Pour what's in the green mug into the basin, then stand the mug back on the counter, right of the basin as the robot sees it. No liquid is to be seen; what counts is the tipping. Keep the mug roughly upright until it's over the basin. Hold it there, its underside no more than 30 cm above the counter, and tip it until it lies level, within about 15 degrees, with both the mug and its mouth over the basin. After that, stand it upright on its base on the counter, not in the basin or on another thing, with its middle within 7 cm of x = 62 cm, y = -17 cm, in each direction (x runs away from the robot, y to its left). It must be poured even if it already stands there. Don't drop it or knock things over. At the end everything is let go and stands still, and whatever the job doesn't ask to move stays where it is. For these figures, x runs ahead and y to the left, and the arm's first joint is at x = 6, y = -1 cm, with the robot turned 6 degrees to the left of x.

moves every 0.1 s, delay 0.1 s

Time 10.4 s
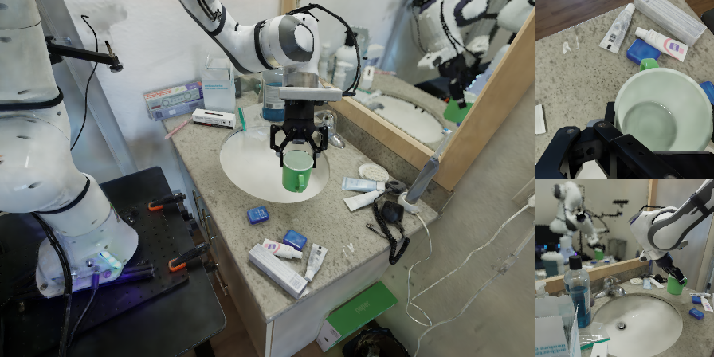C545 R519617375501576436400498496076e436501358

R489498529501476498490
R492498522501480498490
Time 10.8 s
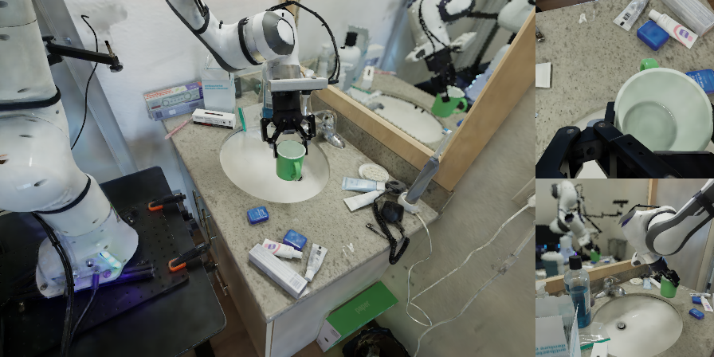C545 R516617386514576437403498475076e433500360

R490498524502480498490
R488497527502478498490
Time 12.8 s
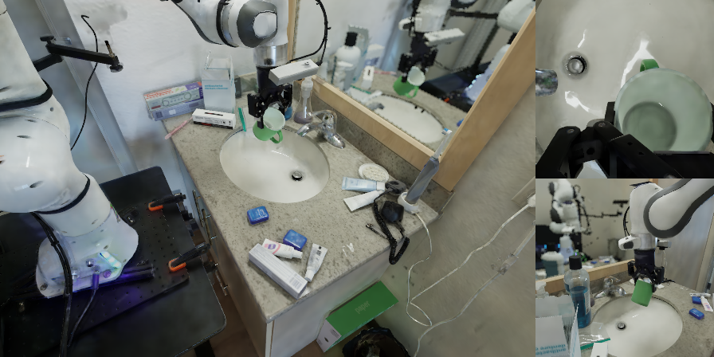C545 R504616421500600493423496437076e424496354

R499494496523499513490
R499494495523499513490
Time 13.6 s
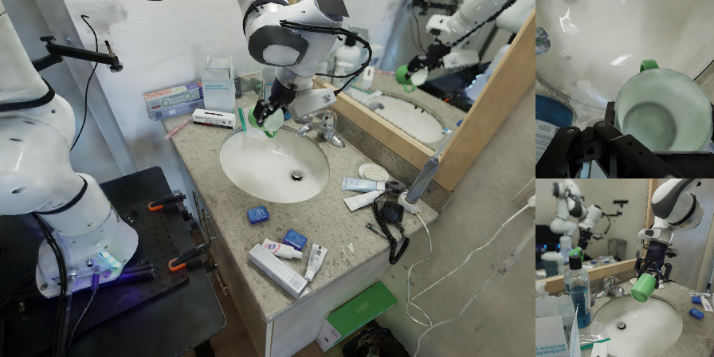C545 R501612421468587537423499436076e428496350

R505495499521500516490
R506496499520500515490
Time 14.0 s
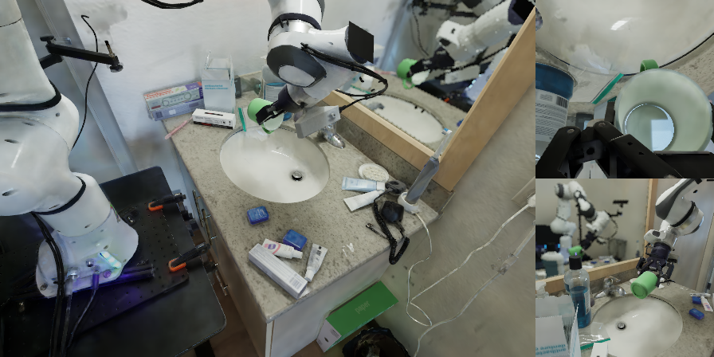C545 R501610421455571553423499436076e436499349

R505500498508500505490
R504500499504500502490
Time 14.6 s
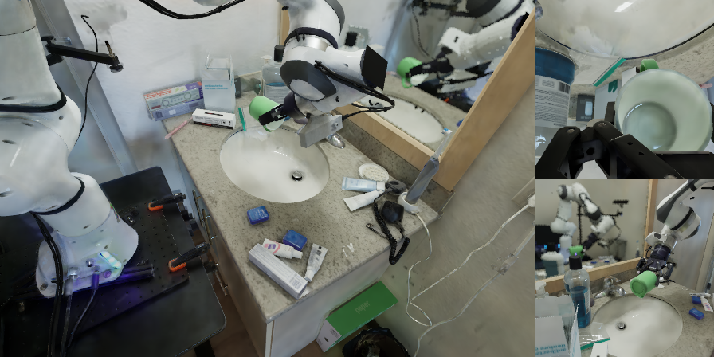C545 R502609421451566557424499436076e440501348

R501500497
R500501497
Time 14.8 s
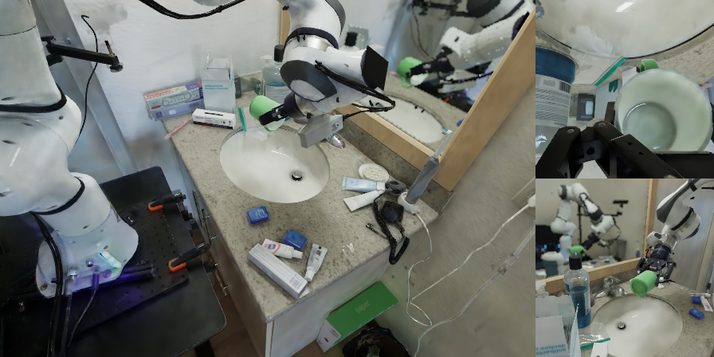C545 R503609421451566558423500436076e440501348

hold
hold
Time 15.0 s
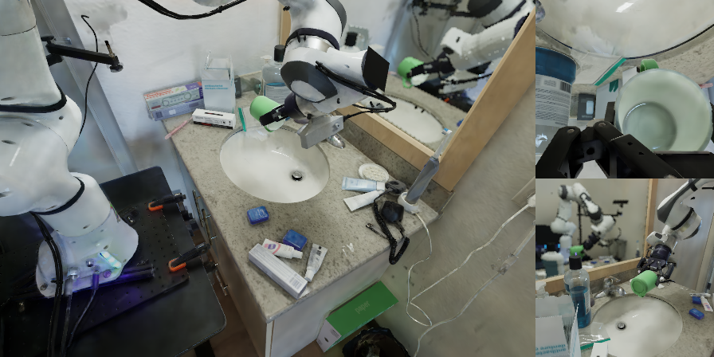C545 R503609421451565558423500436076e440501348

hold
R498501501
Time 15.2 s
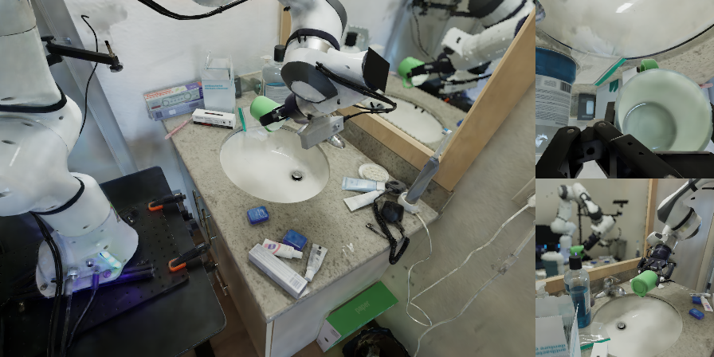C545 R503609421451565558423500436076e440501348

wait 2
R499502500495500496490
R499505500491500492490
R500507499485500487490
R499508497479501483490
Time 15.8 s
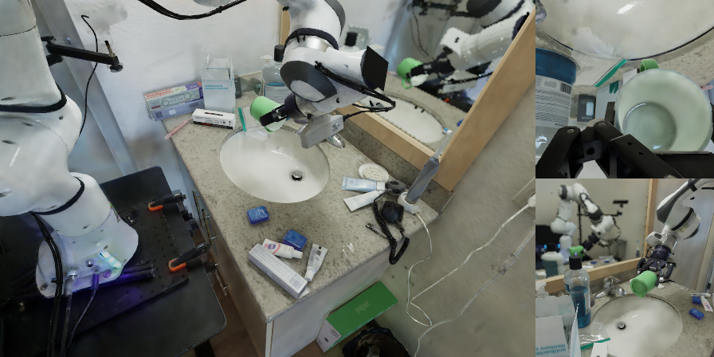C545 R503610421453567557424501435076e439501348

R499506496476502481490
R498504495475502480490
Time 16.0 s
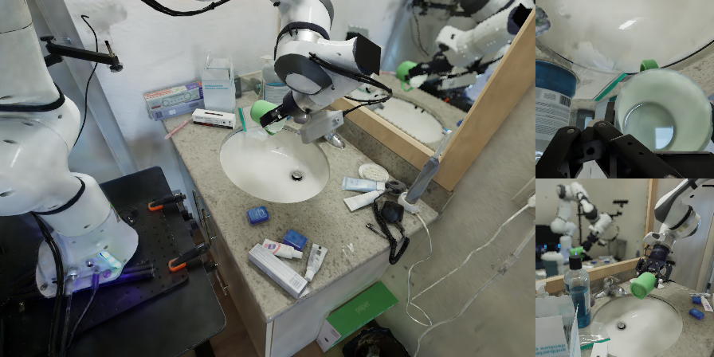C545 R503613421459577548425500434076e436500350

R499503494475502479490
R500503493475503479490
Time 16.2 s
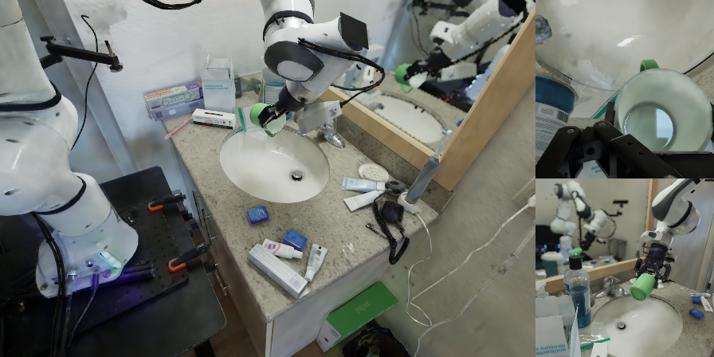C545 R503613421464584541425499434076e433498350

R502503493476503479490
R503502494477503478490
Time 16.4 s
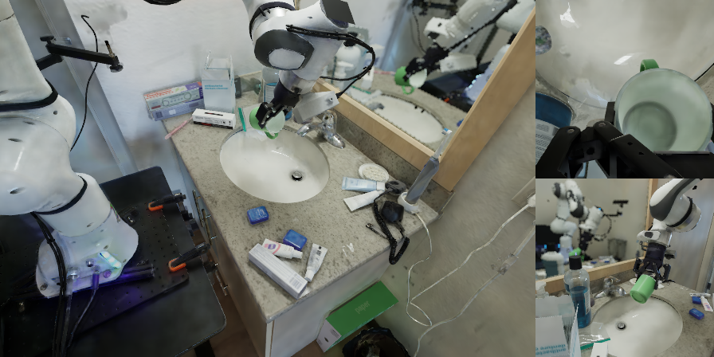C545 R503614421471591530425498434076e429497351

R504501495478503478490
R504501496478503478490
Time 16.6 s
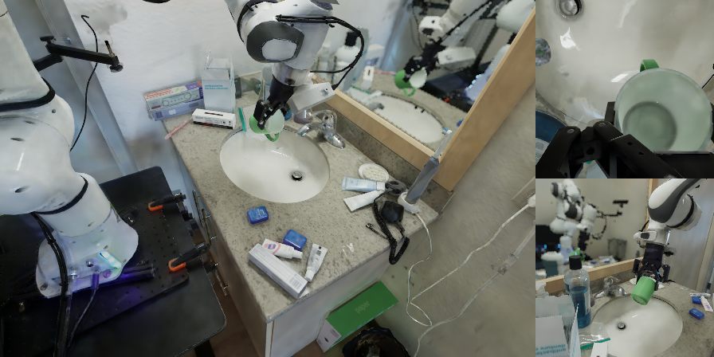C545 R503616420482597516425497434076e426496352

R505500497479503477490
R505499498480503477490
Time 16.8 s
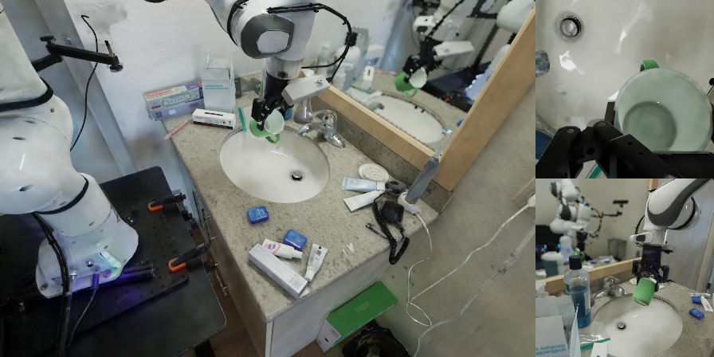C545 R502616419488599507425496434076e424496352

R506498500481502477490
R506497501481502477490
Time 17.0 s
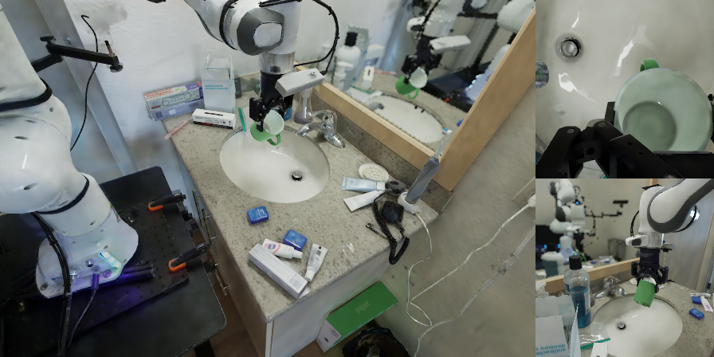C545 R503617418498600495425495434076e423495353

R506497501481502477490
R506497501481502478490
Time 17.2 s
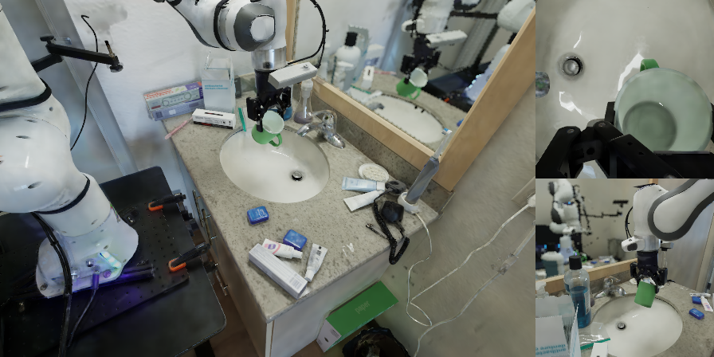C545 R503617418511598482424496435076e422495355

R509498497481502478490
R513498494481501478490
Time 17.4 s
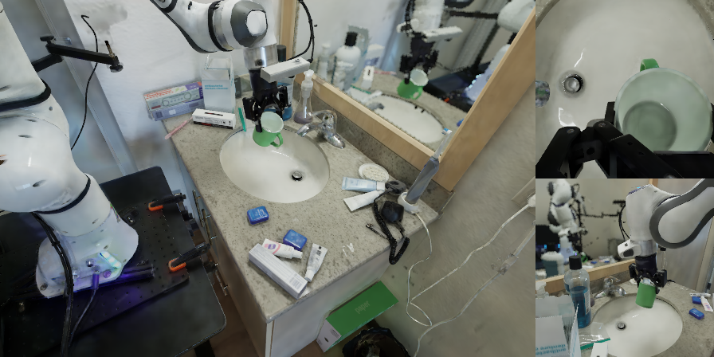C545 R503618416520594472424496435076e422496356

R520497488481501478490
R525496484481501479490
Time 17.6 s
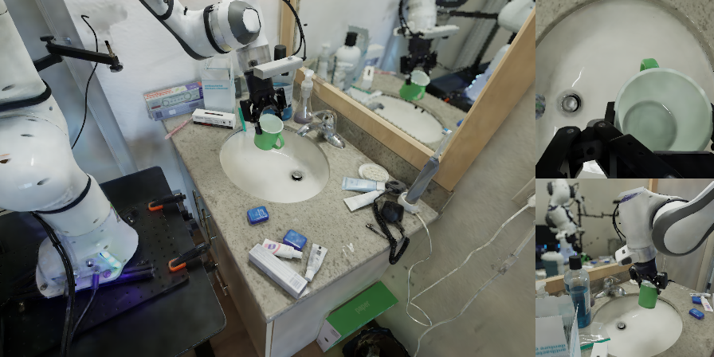C545 R504618413528588462424496435076e423496358

R531495479486501483490
R535495476492501487490
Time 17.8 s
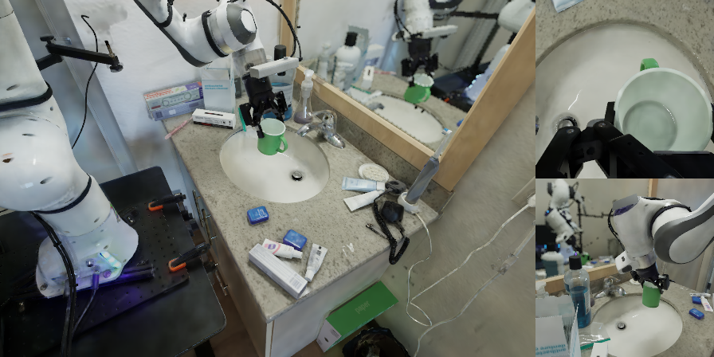C545 R506618410533583456424496435076e424497359

R535494475496501490490
R535493471498501492490
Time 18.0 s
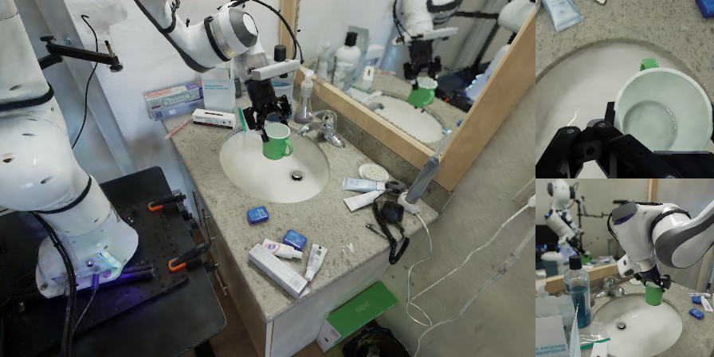C545 R511618404537579451424496435076e426498359

R534494469500501493490
R533496469501500495490
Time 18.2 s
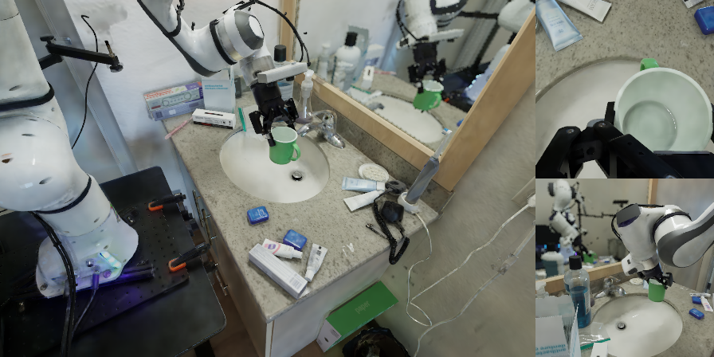C545 R514618400537578449423496437076e426498359

R533497468502498496490
R533497468503497496490
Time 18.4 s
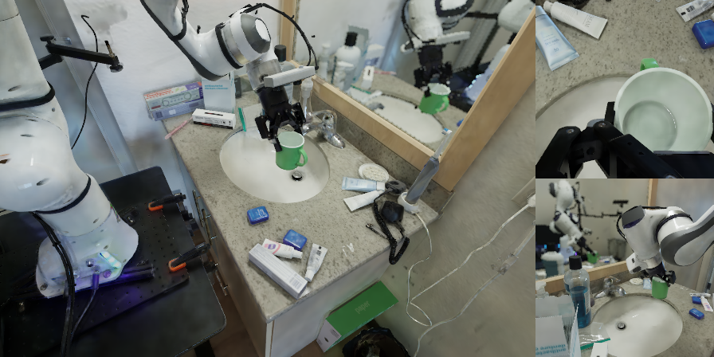C545 R519618394537577448421496438076e427498358

R532496468503496496490
R531495468503496496490
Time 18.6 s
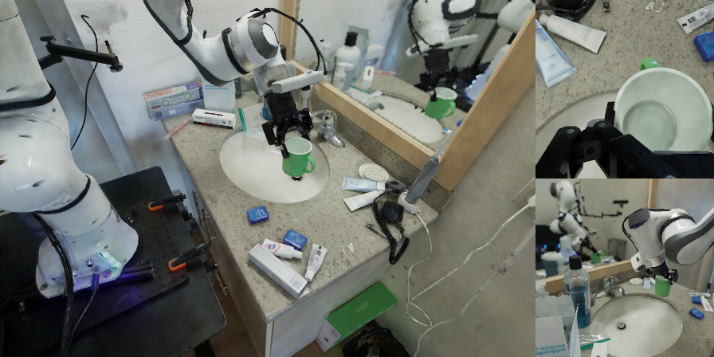C545 R524619387537577448421496439076e429498356

R530494468502496496490
R529493469502496497490
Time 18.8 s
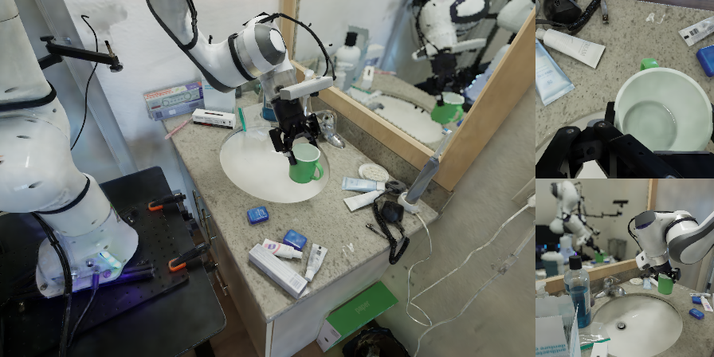C545 R528619382537577448421496439076e429498355

R529494469502495497490
R530495468503495497490
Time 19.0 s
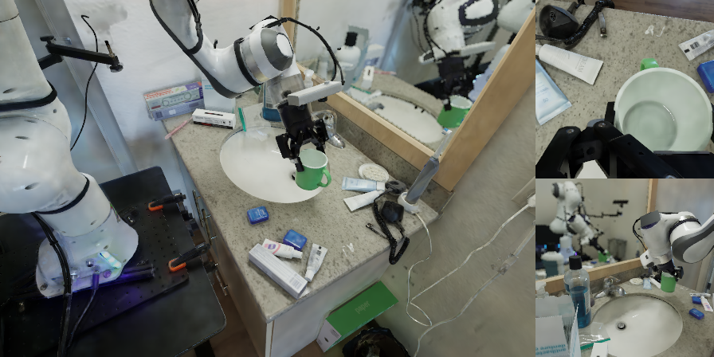C545 R532619376537577447421496439076e430498353

R530496469502495496490
R528507472502496497490
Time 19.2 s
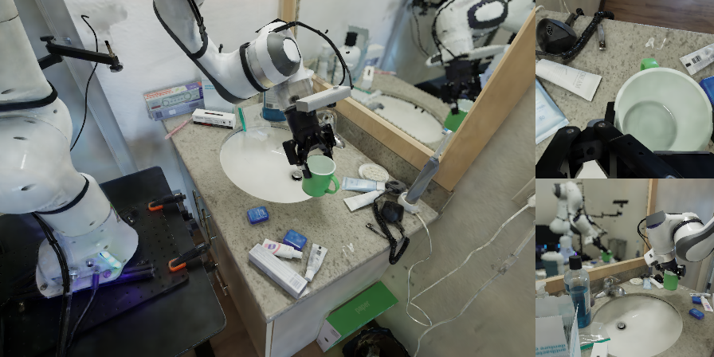C545 R537619368537577448421497439076e431498351

R525516478502496497490
R522522484502496497490
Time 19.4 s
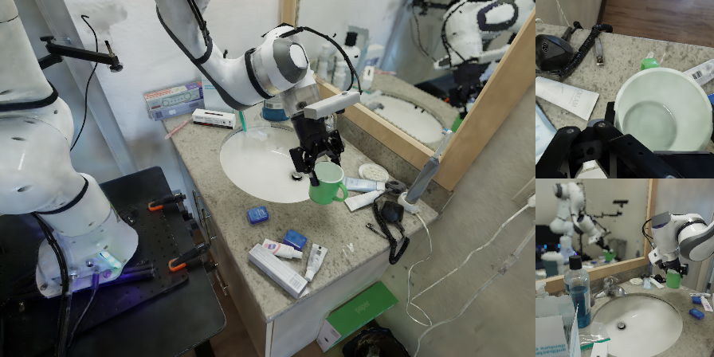C545 R540620363538577448421497439076e433498350

R519520492502496497490
R515520500502497497490
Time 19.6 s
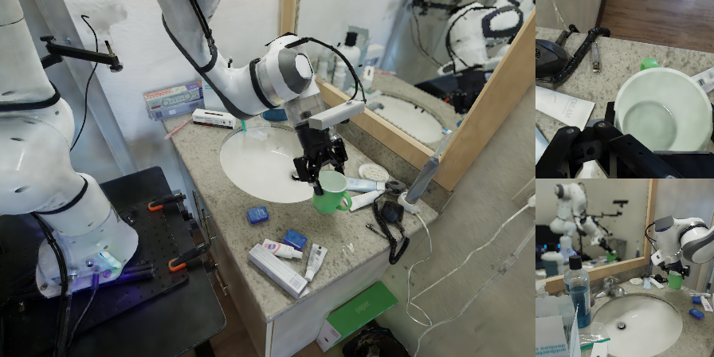C545 R541623360537577448422496438076e434499350

R514517506503497496490
R513515509503498495490
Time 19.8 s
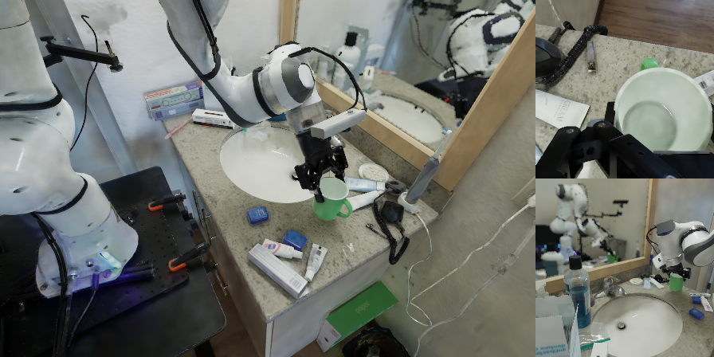C545 R541626358537577448422495437076e437500350

R514513509503498495490
R514511508503499495490
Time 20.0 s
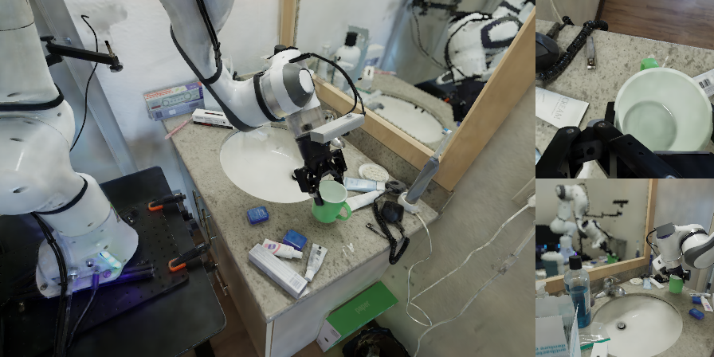C545 R541629358537577448423495437076e438501351

R514507509503499495490
R513506509503499495490
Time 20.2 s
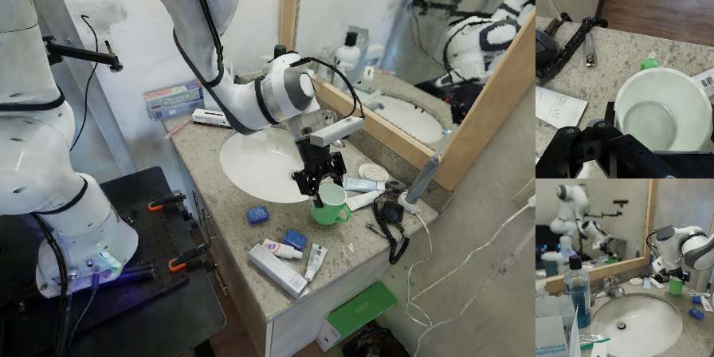C545 R541631358537577448422495437076e439502351

R513506509503498495490
R513507509503498495490
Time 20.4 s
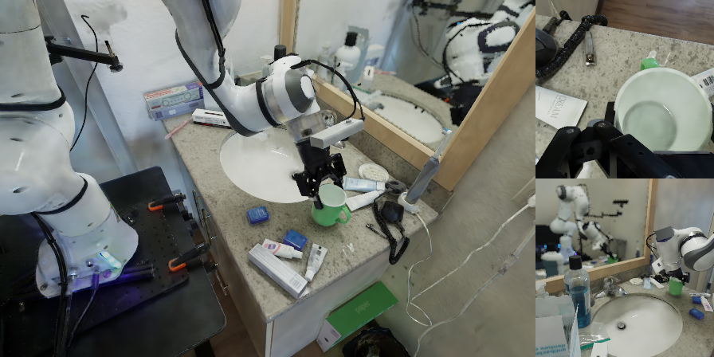C545 R541632358537577448422495437076e440502351

R512507509503498495490
R512505509503499495490
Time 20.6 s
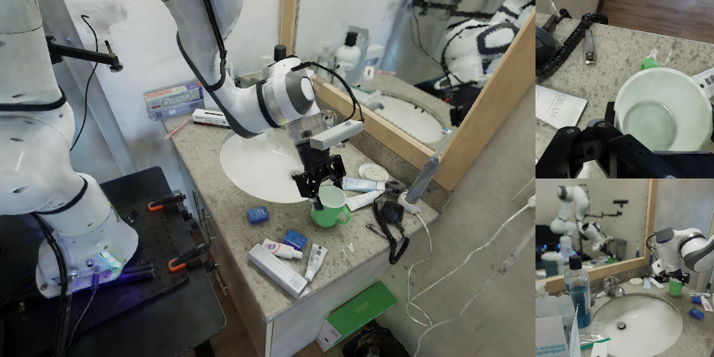C545 R542633358537577448423495437076e441502351

R512502509503499495490
R513500509503499495490
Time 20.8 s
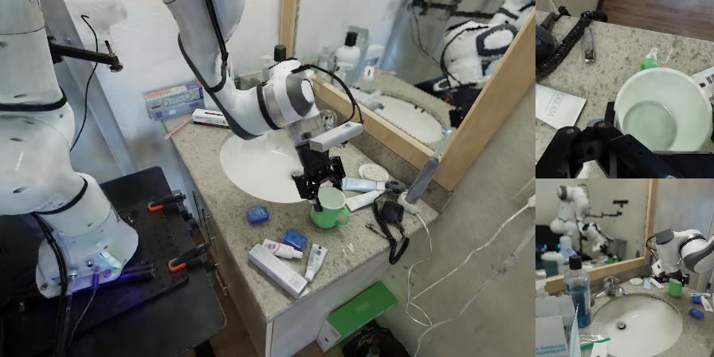C545 R542634358537577448422495437076e441503351

R512499509503498495490
R512499509503498495490
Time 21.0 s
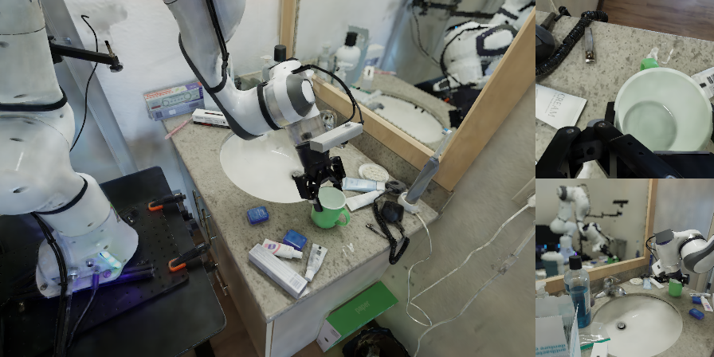C545 R542634358537577448422495437076e441503352

R512499509503498495490
R509500507502499496490
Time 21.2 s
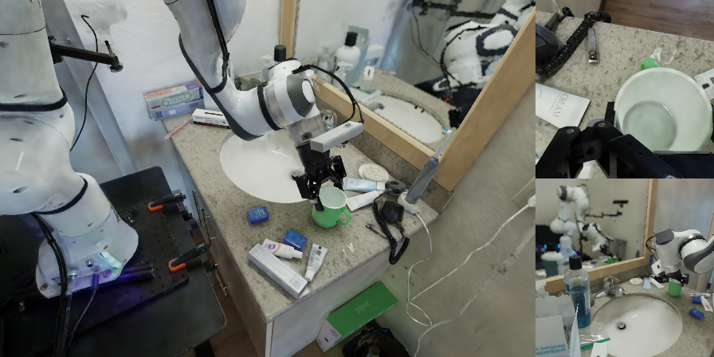C545 R543633359539577449423497436076e442503352

R506500505502500497490
R503500504
